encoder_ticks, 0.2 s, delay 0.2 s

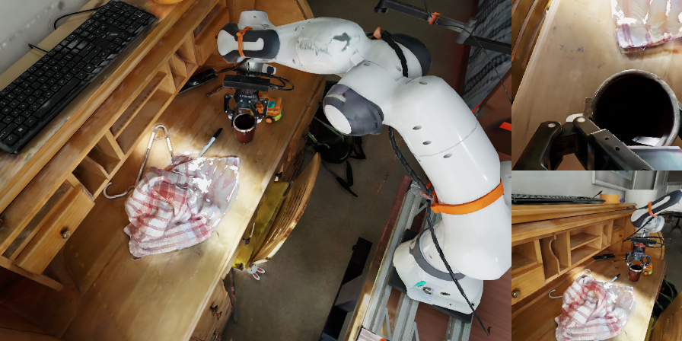R joints -13 55 -16 -71 37 97 32, 633 -173 239, -17 51 -85, 95 31 0, 72. Camera 276 424 1113, 24 -46 -86, -88 -47 0
1895,2669,1866,1244,2466,3156,2408,72

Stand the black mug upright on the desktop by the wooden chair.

1898,2669,1864,1244,2462,3152,2412,88
